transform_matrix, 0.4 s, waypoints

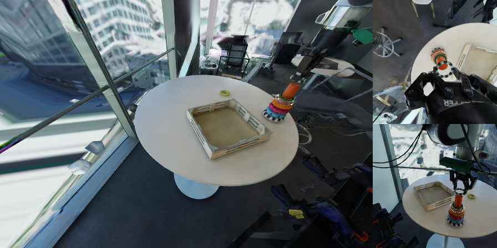R 546 -199 226, 2 1 -100, -5 100 1, 59. Camera 348 471 446, 61 -34 -72, -48 -88 1
matrix: -0.999 -0.051 0.016 0.546 -0.050 0.999 0.014 -0.199 -0.016 0.013 -1.000 0.226; gripper: 0.059

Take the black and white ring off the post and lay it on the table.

matrix: -0.999 -0.054 0.000 0.691 -0.054 0.999 0.002 -0.201 0.000 0.002 -1.000 0.205; gripper: 0.019
